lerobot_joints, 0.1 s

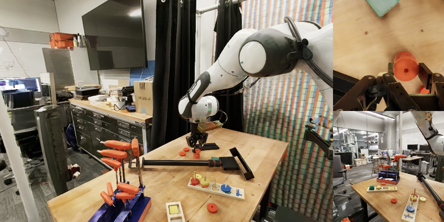R joints 0 31 -23 -106 16 134 -17, 600 -236 45, -1 -1 -100, 26 97 -1, 36. Camera 135 456 475, 69 -68 -24, -71 -70 -3
{"j1.pos": -0.4, "j2.pos": 31.0, "j3.pos": -22.9, "j4.pos": -105.6, "j5.pos": 16.3, "j6.pos": 134.1, "j7.pos": -16.7, "grip.pos": 45}

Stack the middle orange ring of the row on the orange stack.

{"j1.pos": -0.7, "j2.pos": 33.1, "j3.pos": -22.2, "j4.pos": -104.7, "j5.pos": 17.8, "j6.pos": 135.2, "j7.pos": -14.9, "grip.pos": 0}
